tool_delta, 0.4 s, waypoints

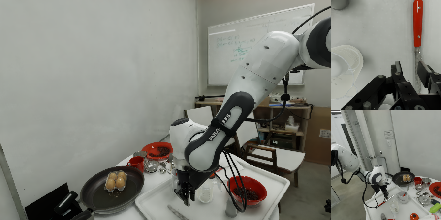R 66 520 539, 8 100 0, -74 6 -67, 31. Camera 606, -2 24 97, 100 6 0

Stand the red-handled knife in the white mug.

R522523529495517492499
